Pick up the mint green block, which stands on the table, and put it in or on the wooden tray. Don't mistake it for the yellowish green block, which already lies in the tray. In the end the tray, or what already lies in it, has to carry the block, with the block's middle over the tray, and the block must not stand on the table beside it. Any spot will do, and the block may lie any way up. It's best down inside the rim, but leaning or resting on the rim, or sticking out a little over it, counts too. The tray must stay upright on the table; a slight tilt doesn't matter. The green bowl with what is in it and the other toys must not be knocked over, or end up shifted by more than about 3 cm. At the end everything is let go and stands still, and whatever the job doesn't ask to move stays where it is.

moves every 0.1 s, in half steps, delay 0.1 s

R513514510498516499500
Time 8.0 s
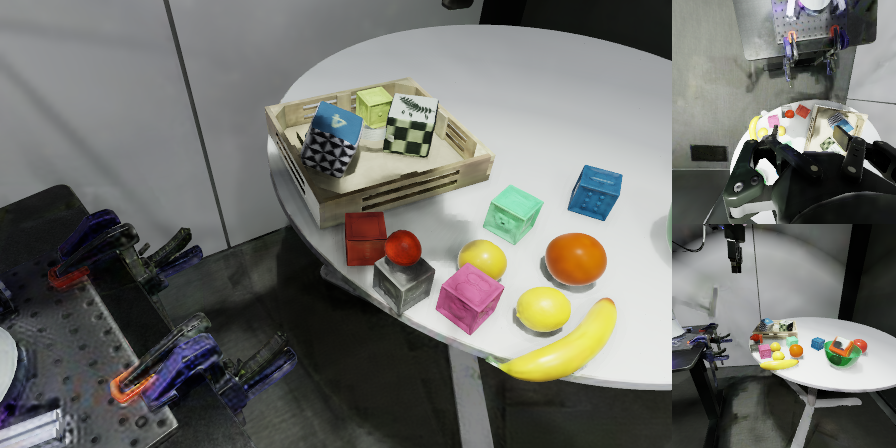C545 R512530335486599500448493585089e411436295

R527530519497532497500
R550554536497546497500
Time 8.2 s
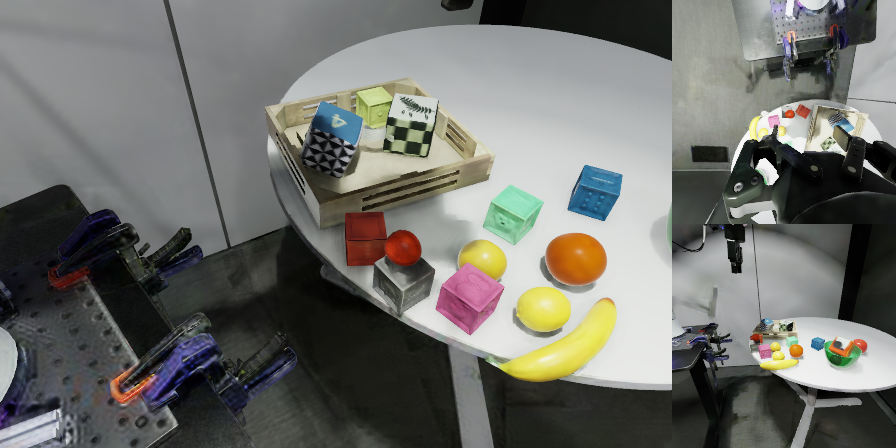C545 R512530335487599500451493587089e411436295

R565574551498554495500
R581592563497556497500
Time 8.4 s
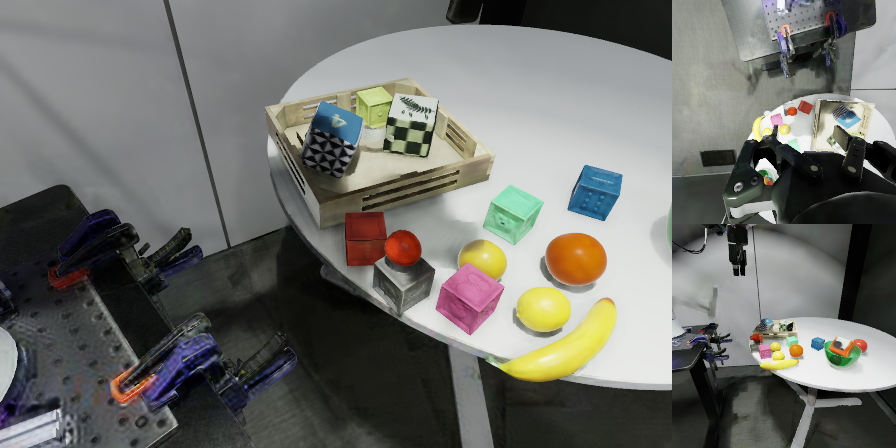C545 R515534337488599501461494592089e414436297

R593600571495558496500
R604604576495558496500
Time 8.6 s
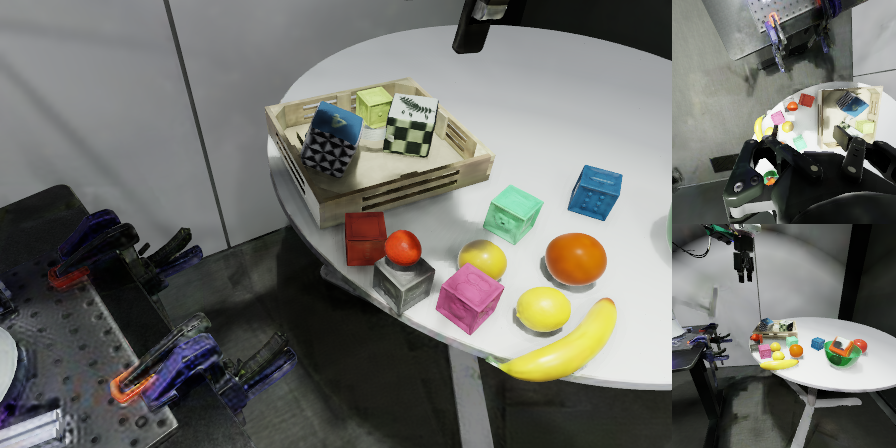C545 R520541341490599502474495596089e419437301

R610604578495558496500
R611604579497558497500
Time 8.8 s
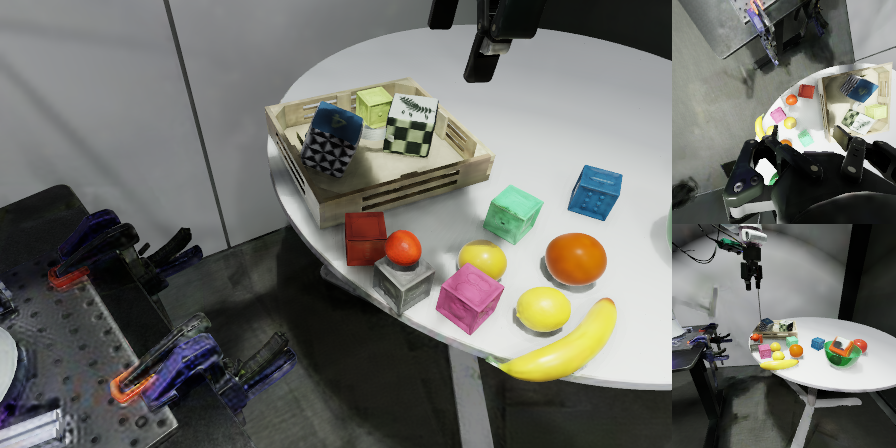C545 R526549346492600502488497599089e426439306

R613604580497558497500
R612606582497558497500
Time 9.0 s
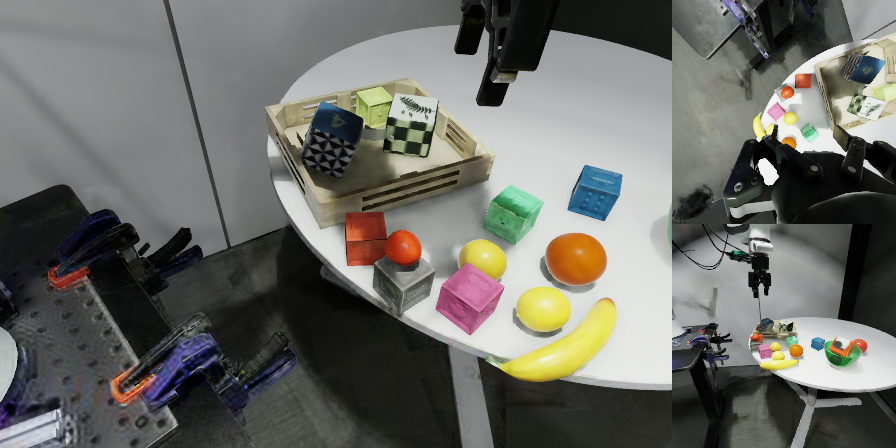C545 R533557350493600502502498600089e434442312

R611608581495558496500
R609612580495556496500
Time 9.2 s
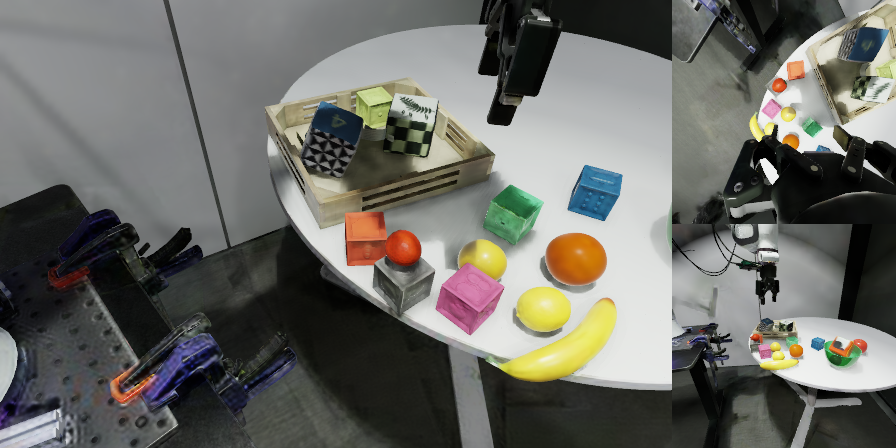C545 R540564355494600502517499599089e442447317

R609614580495556496500
R606618576496558494500
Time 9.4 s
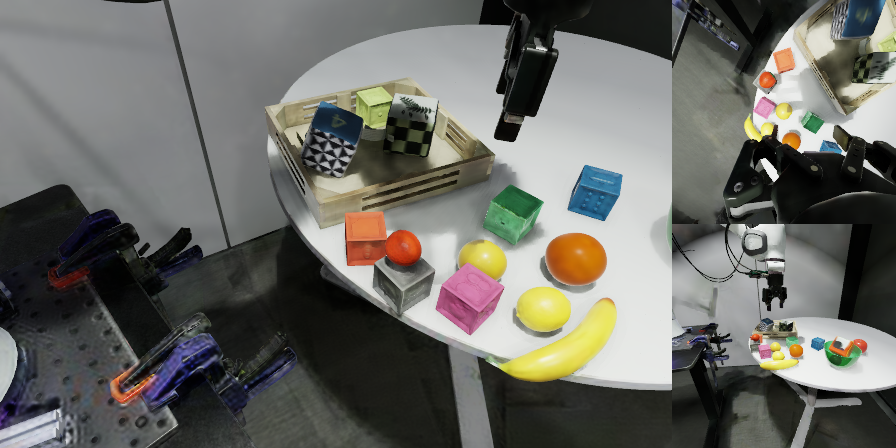C545 R546573360495600502530500595089e449452323

R603622573496558494500
R590618563496558494500
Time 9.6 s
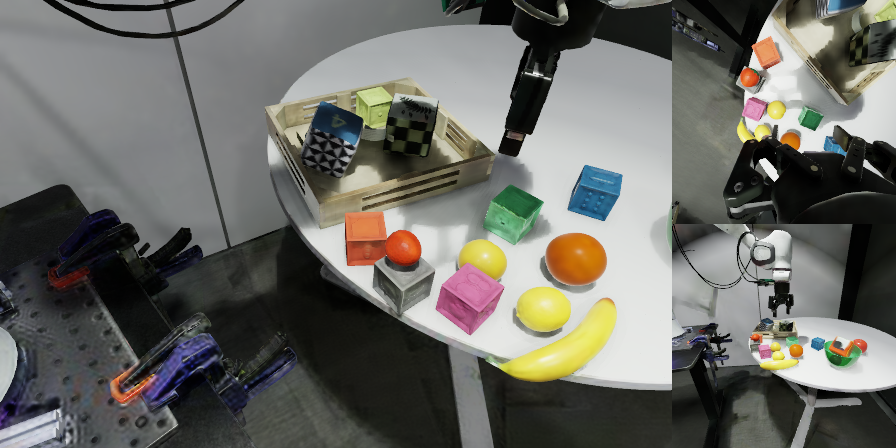C545 R552581365496600501543500590089e455459328

R580612551496558494500
R563594540496540494500
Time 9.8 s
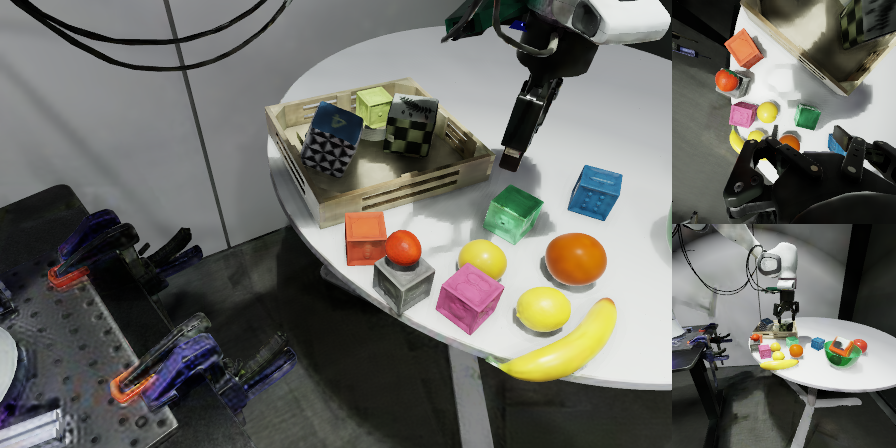C545 R557591369497600501556501583089e460467333

R549576529498524495500
R537544521500512496500
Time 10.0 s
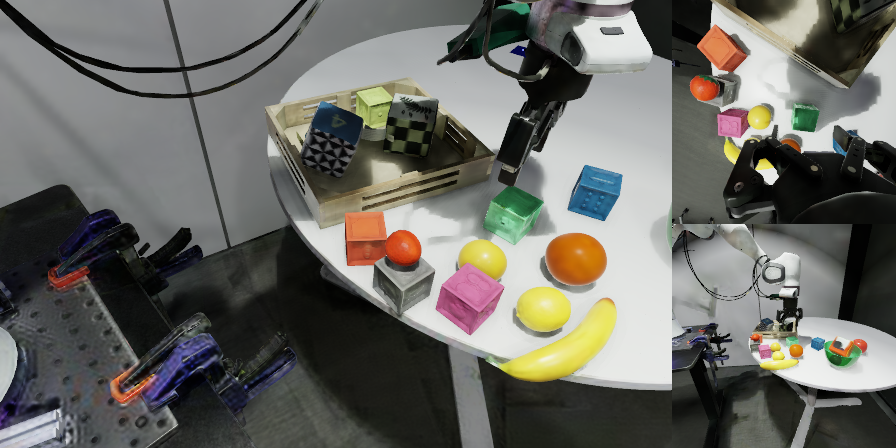C545 R560598371498600500564501577089e464473336

R528518515502508496500
R523500513501506498500
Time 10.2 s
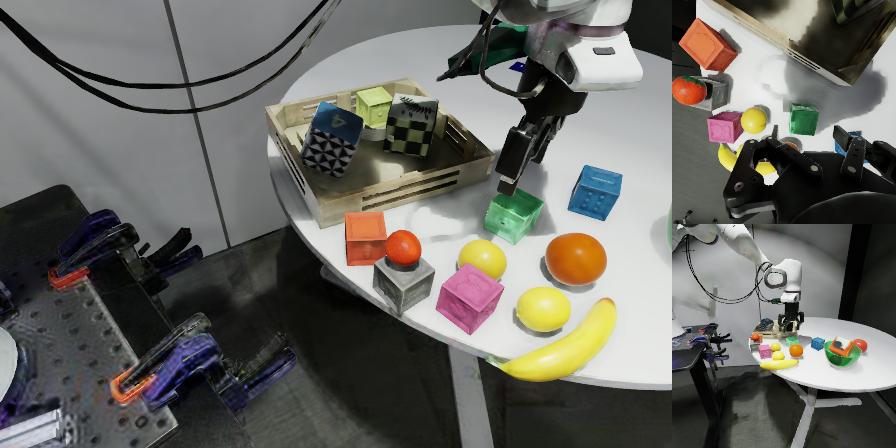C545 R562603372499600499565501576089e466477337

R519494511501506498500
R514494508
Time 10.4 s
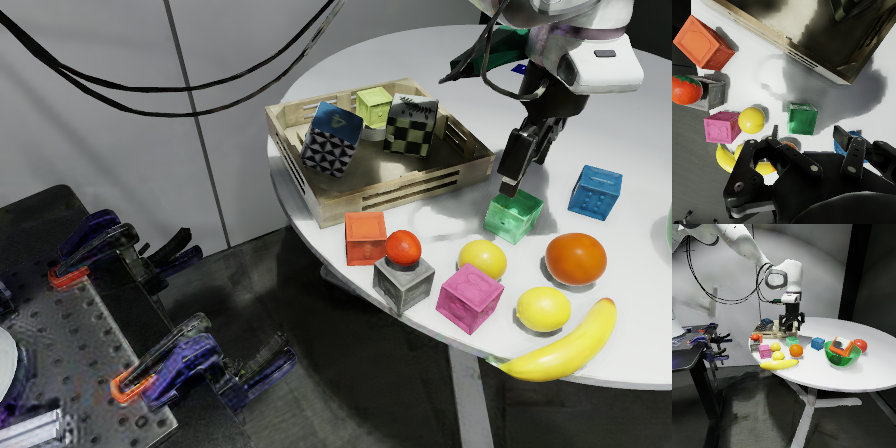C545 R563603372499600500566501575089e466477338

R510498507
R506500505
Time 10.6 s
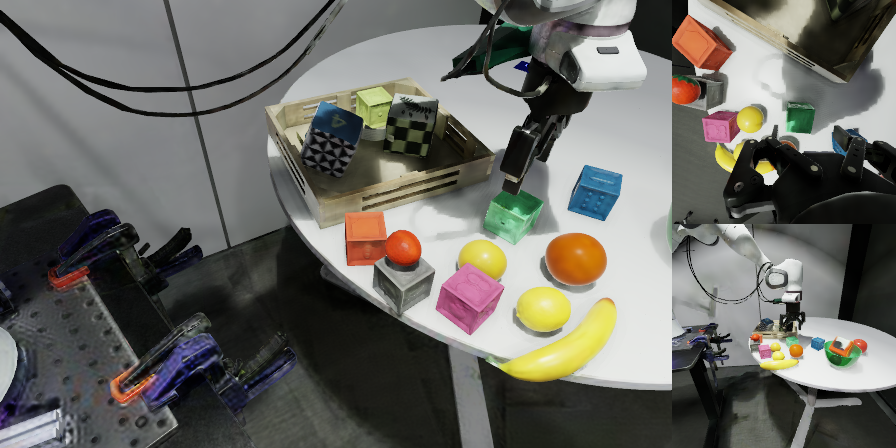C545 R564602372500600500566500575089e466478338

R503502503
hold
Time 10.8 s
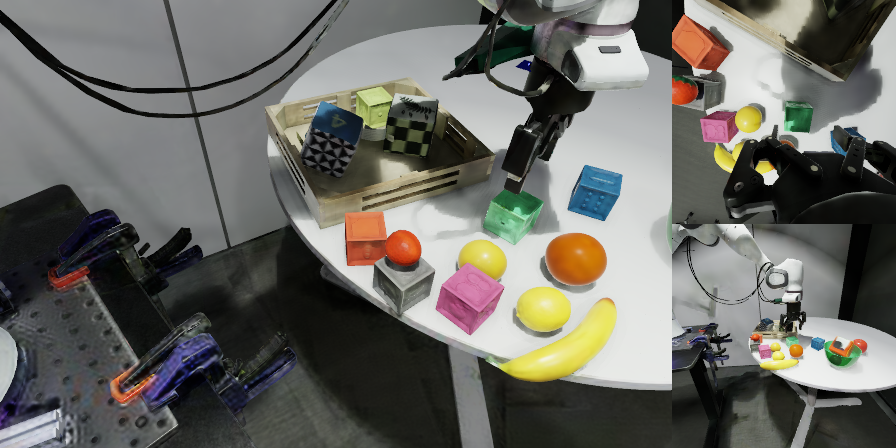C545 R565602373500600500567500574089e466478338

hold
hold
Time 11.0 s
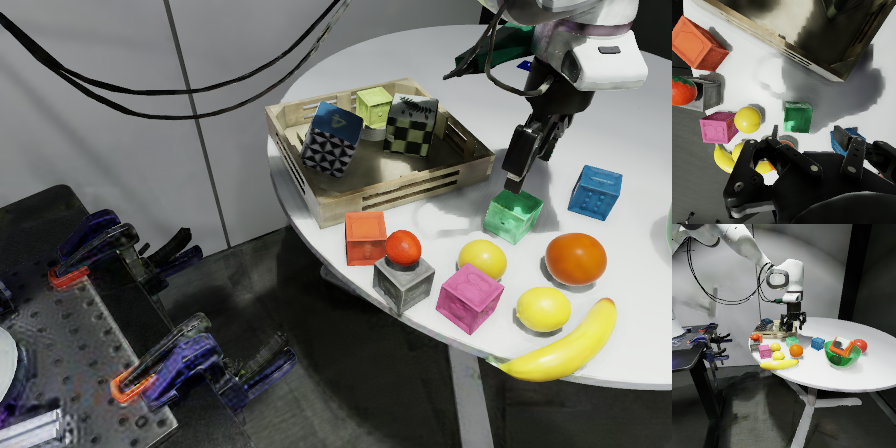C545 R565603373500600500567500574089e466479338

hold
hold
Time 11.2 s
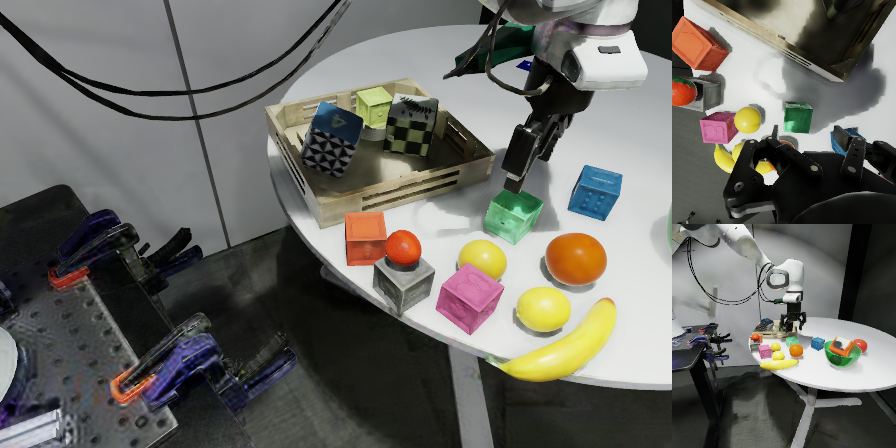C545 R565603373500600500567500574089e466479339

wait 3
R498514495500502500500
R498528490500504500500
R499548487500508500500
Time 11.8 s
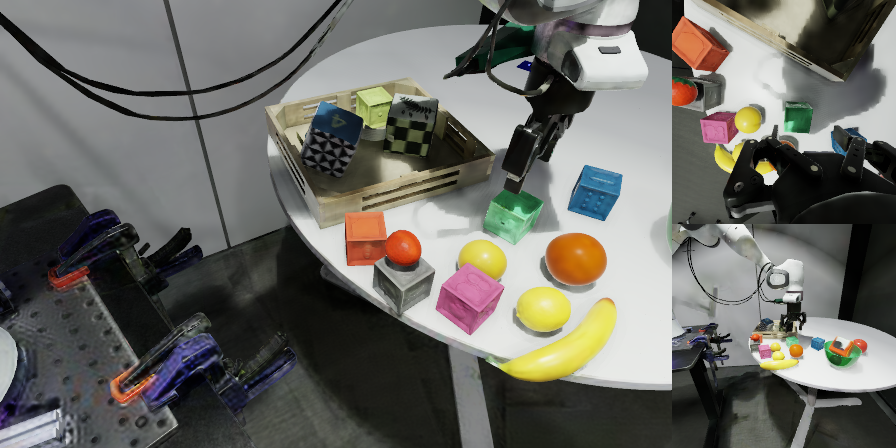C545 R565603373499600500568501574089e467479339

R500560485501508498500
R505562489502506496500
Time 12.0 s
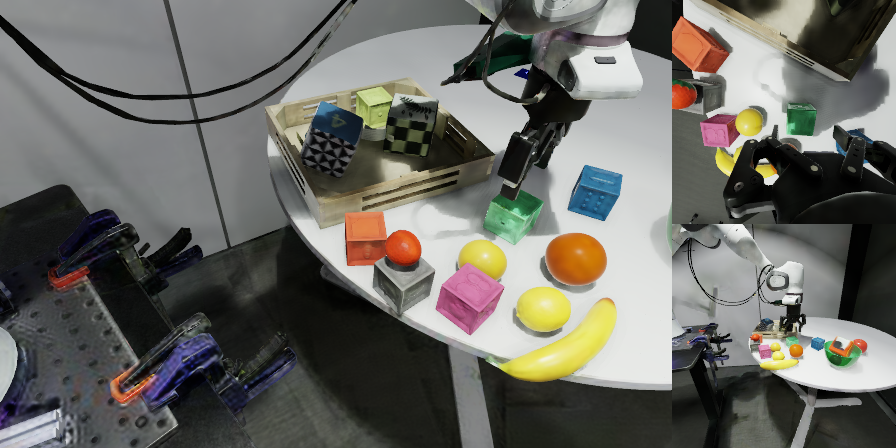C545 R564606372498600499569502572089e467480339

R509558495502504495500
R510546498
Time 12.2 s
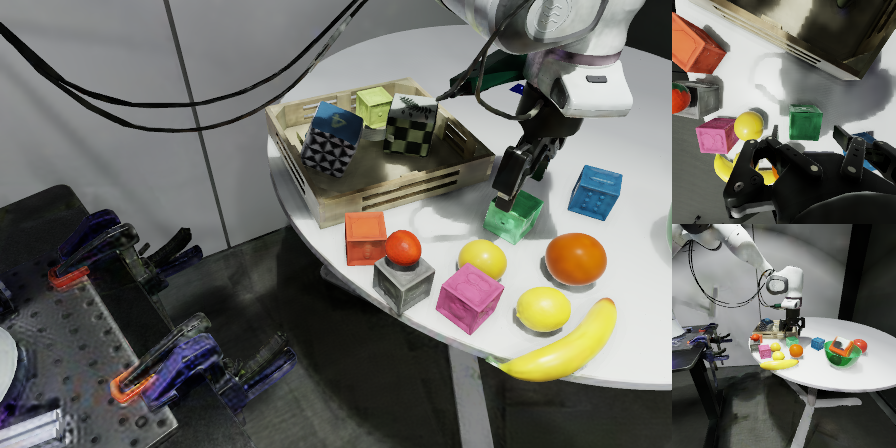C545 R563611371498600499570502572089e468482340

R513536501
R514522504
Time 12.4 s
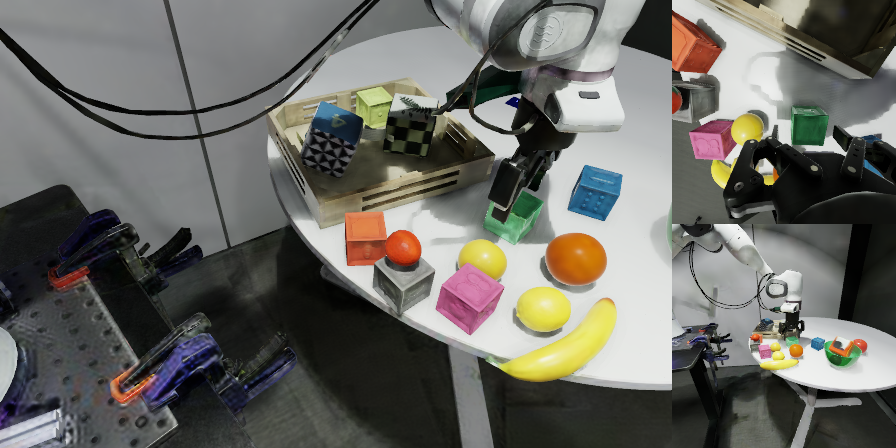C545 R563614370498600498570502571089e469484340

R513512506
R513506506
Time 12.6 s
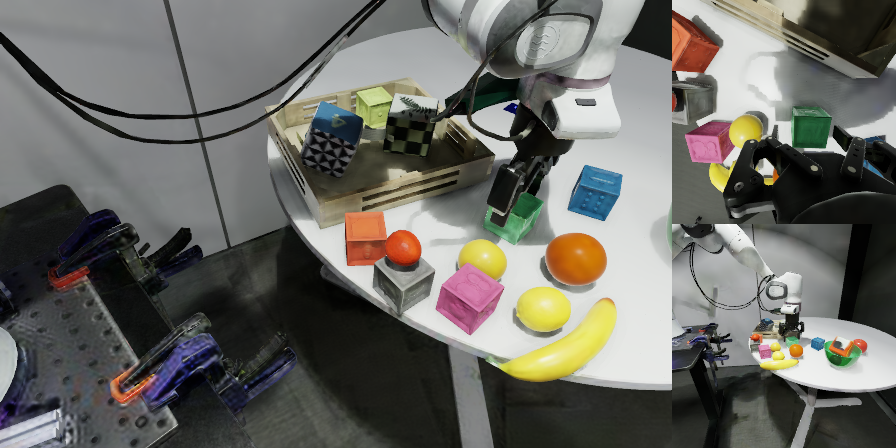C545 R563616370498600498570503571089e469485340

R513502506
R513502506
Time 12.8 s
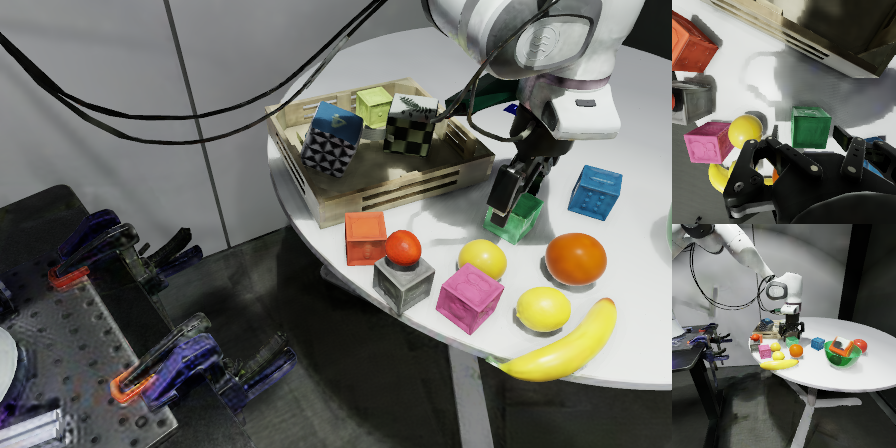C545 R563616370498600498570502571089e469485340

R511504505
R507504503
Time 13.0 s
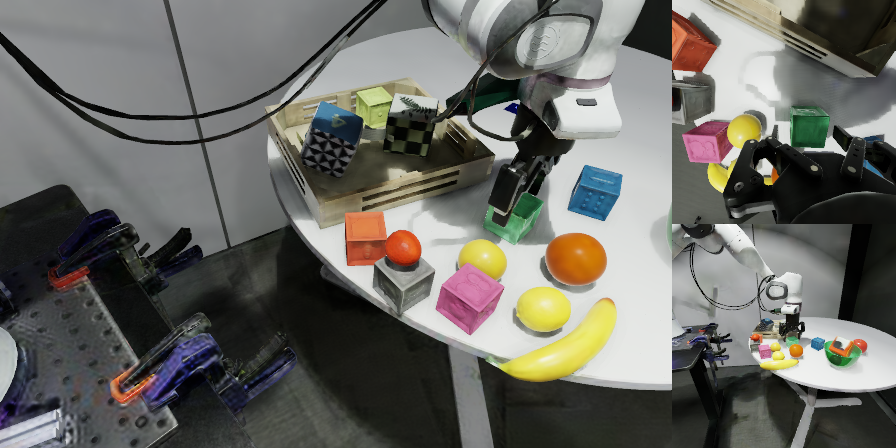C545 R564616370499600499570502571089e469486340

R505504502
hold
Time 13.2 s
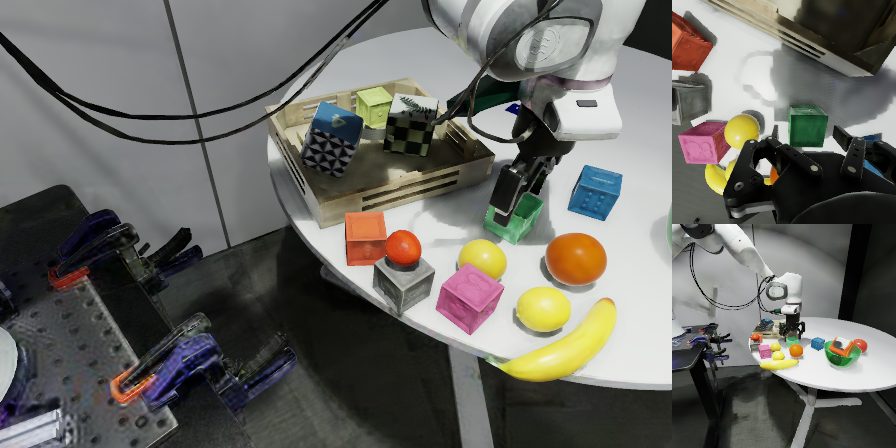C545 R564616371500600500571500571089e469486340

hold
hold
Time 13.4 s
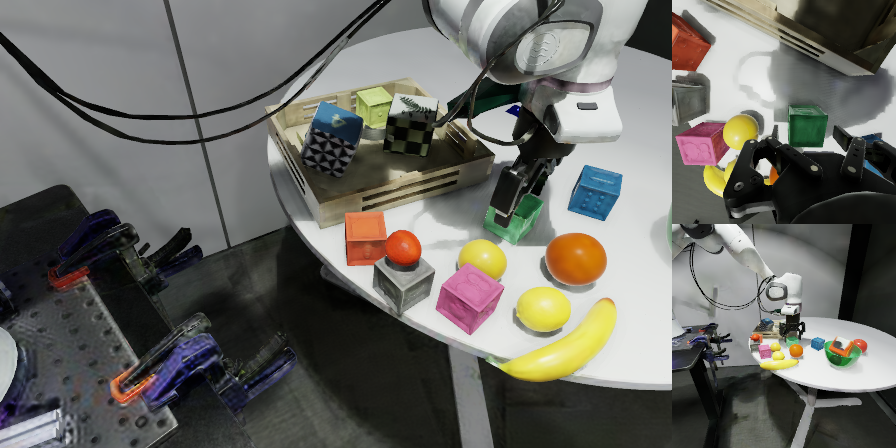C545 R565616371500600500571500571089e470486340

hold
hold
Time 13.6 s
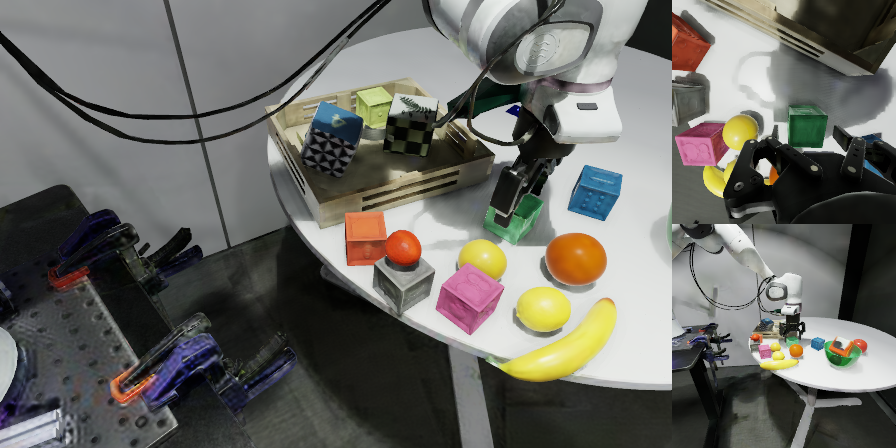C545 R565616371500600500571500571089e470486340

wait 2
R499500497499498502460
R499500497499498502460
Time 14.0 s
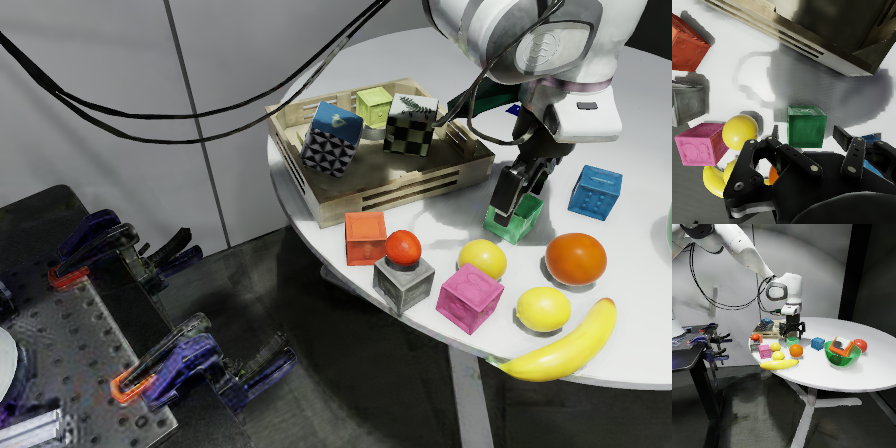C545 R565616371500600501571499571087e470486340

R499500497499498502460
R499500497499498502460
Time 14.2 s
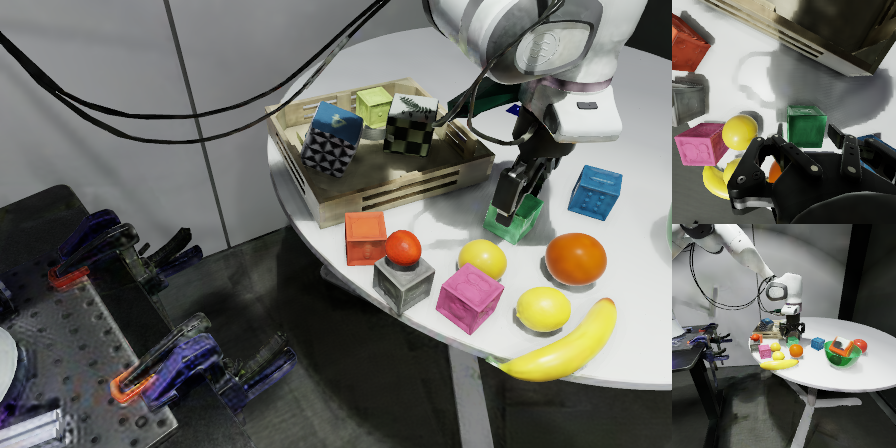C545 R565616371500600501571499571071e470486340

R499500497499498502460
R498500499499498502460
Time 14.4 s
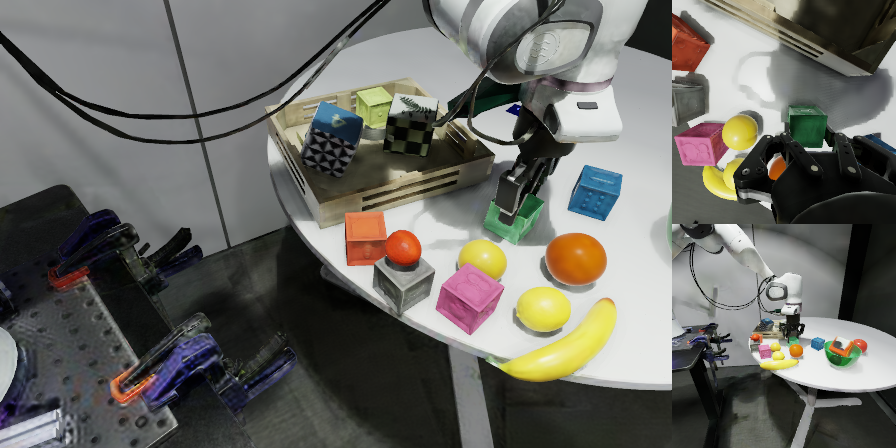C545 R565616371500600501571499571055e470486340

R498502499499498502460
R498502499499500502460
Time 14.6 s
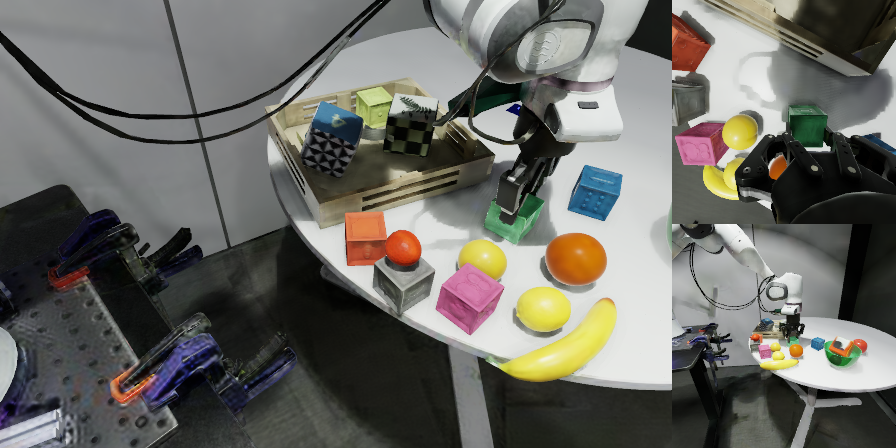C545 R565616371500600501571500571052e470486340

R496502498500500500460
hold
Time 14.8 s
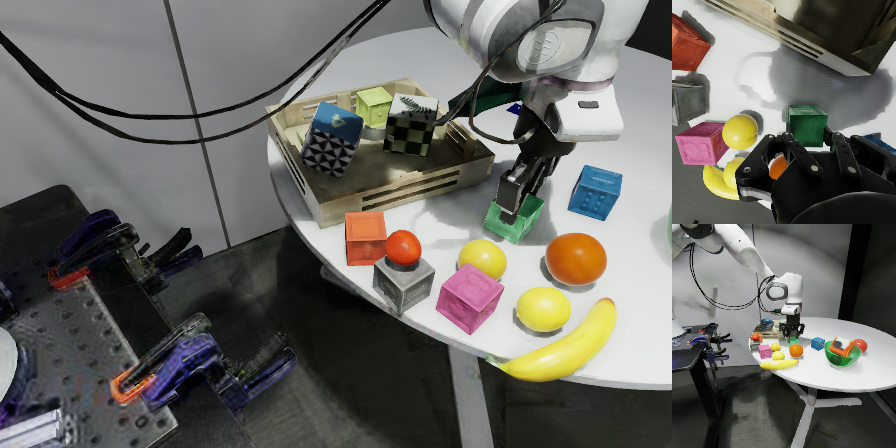C545 R565616371500600500571500571052e470486340

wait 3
R498488499
R498474499
R496444500
R493414501
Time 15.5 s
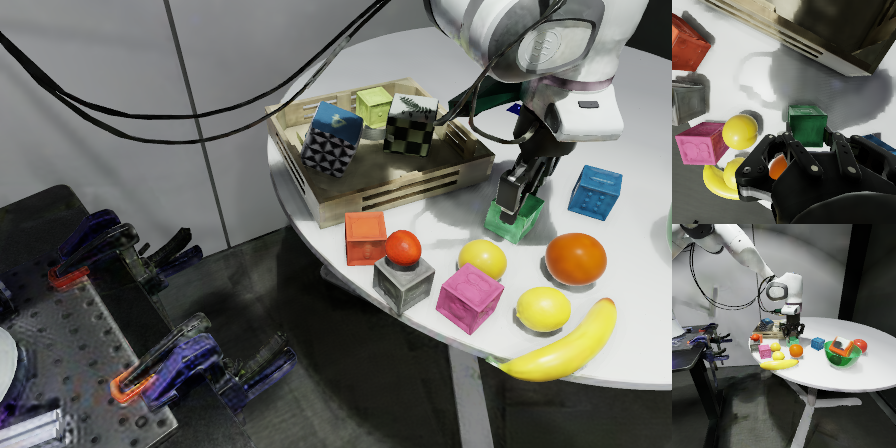C545 R565616371500600500571500571052e470486339

R479380508499502502490
R464356512499506502490
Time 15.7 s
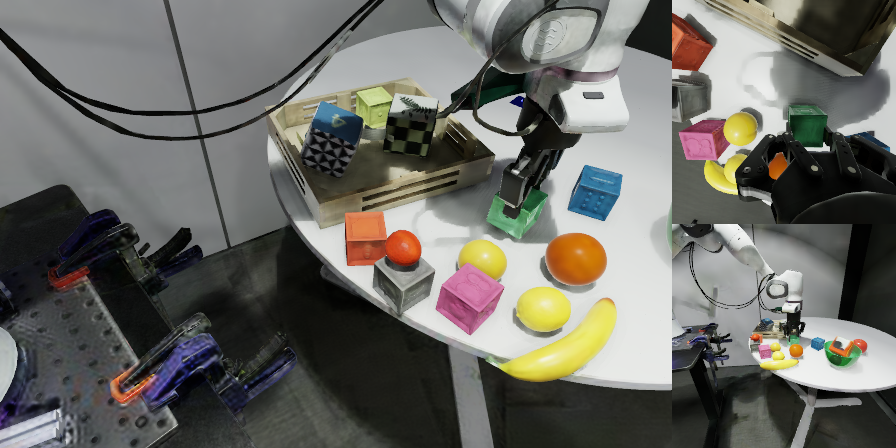C545 R566612372500600501570499571052e469484339

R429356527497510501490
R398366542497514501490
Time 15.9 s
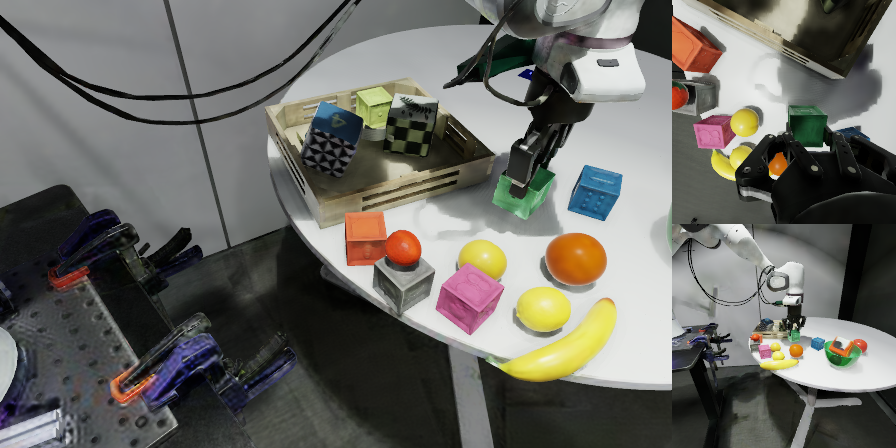C545 R565603374500600501570499571052e467479338

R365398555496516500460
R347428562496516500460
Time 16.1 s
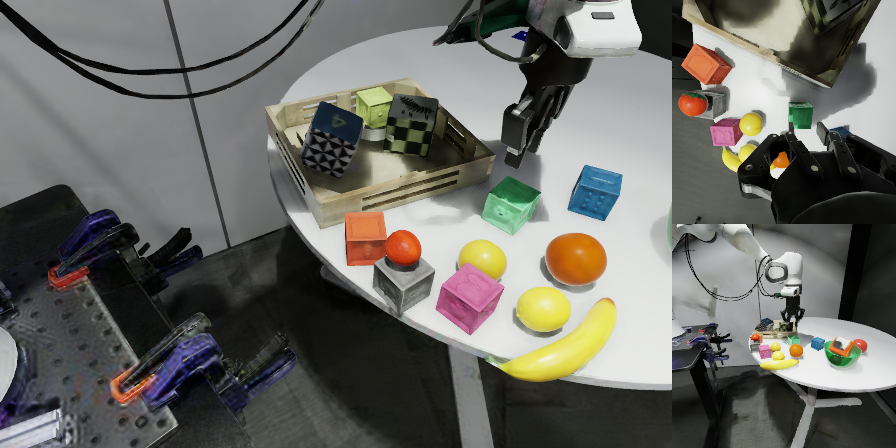C545 R560593378500600501571499570039e462472338

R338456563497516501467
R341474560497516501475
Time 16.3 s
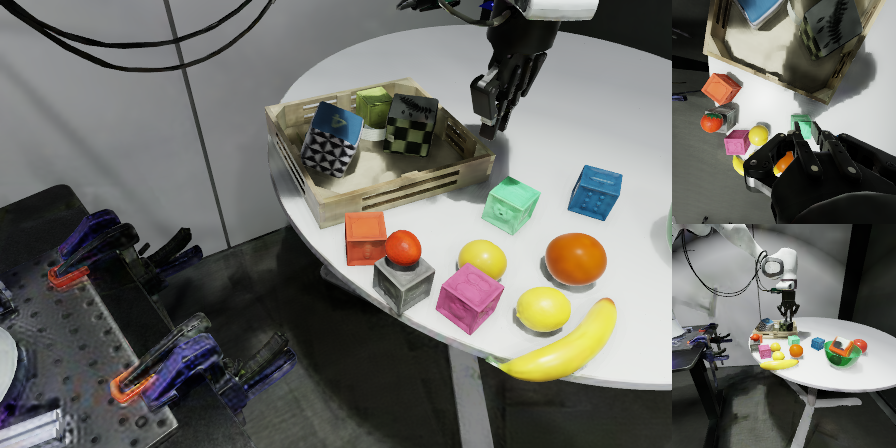C545 R550589385499600501573500568022e455467340

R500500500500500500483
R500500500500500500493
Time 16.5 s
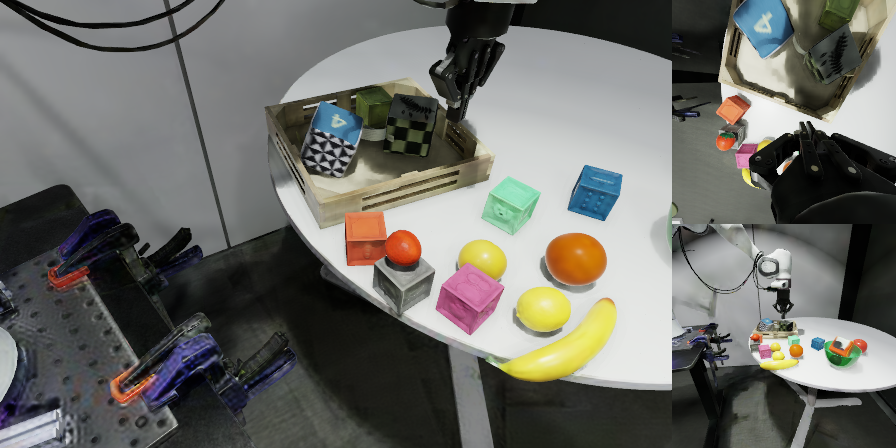C545 R538588392497600500573502568000e451463341

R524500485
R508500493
